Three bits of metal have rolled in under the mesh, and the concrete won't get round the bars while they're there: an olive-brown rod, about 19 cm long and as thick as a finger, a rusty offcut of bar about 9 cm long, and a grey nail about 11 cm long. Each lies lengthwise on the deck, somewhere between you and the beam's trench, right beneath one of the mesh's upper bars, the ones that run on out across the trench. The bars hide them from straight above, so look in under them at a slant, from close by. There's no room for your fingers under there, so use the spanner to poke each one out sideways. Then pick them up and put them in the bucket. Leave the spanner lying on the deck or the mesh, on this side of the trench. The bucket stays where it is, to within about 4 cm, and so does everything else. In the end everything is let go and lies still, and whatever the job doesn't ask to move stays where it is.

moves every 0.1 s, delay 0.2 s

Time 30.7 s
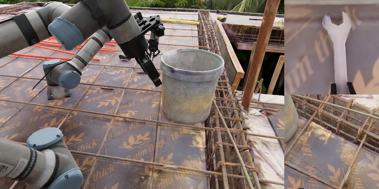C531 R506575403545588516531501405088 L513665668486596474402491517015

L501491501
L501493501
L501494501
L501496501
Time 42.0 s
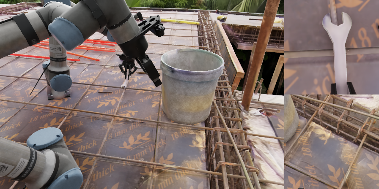C531 R506575403545588516531501405088 L473660564487597478402492520015

L539501407
L535501390499501500490
L529502383498501501490
L523502382
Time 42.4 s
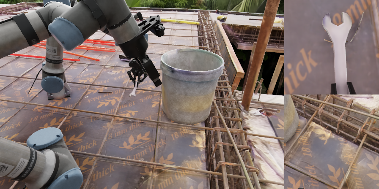C531 R506575403545588516531501405088 L487660534487597478403492521015

L516502400
L509502430
L505502458
L502501478
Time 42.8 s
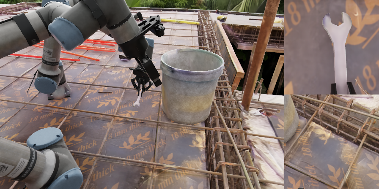C531 R506575403545588516531501405088 L491660510486596476403491522015

L501501490
L501501496
L501501498
hold
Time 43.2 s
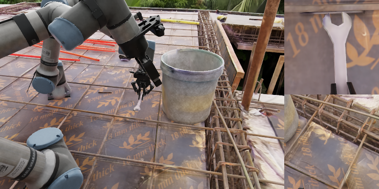C531 R506575403545588516531501405088 L492660506486596476403491522015

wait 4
L499505501
L499510501499500500490
L498514501
L498518502
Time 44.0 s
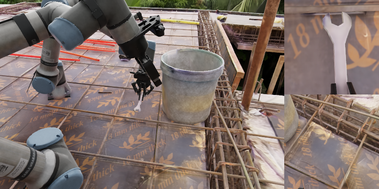C531 R506575403545588516531501405088 L492660506486596476403491522015

L498519502
L498520502
L498520501
L497521501
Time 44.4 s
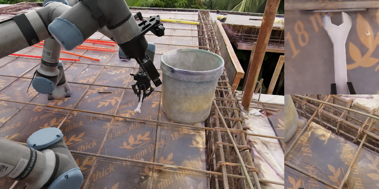C531 R506575403545588516531501405088 L492665506486596475403492522015

L498520501
L498519501
L498517499
L498514497
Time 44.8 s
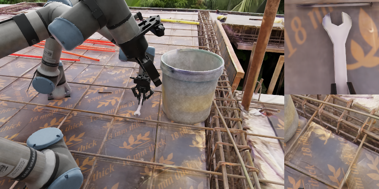C531 R506575403545588516531501405088 L492669506486596475403492522015

L497511494
L497507491
L496505489
L496503487
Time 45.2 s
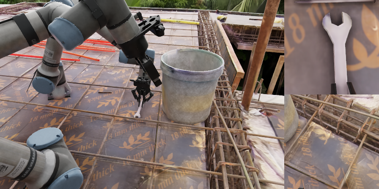C531 R506575403545588516531501405088 L491672505486596475403492522015

L495502485
L494501482
L494501480
L494501479
